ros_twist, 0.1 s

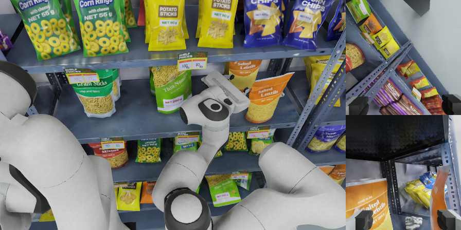R 463 -246 201, 51 -86 3, -85 -51 -14, 71. L 94 557 -30, 47 11 -88, -74 60 -32, 78. Camera -290 96 865, 67 -7 -74, -10 -99 0

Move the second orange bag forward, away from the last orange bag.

right_twist: {linear: {x: 0.192, y: 0.003, z: 0.001}, angular: {x: -0.08, y: 0.10, z: 0.27}}
right_gripper: {position: 0.076}
left_twist: {linear: {x: 0.000, y: 0.000, z: 0.000}, angular: {x: 0.00, y: 0.00, z: 0.00}}
left_gripper: {position: 0.078}
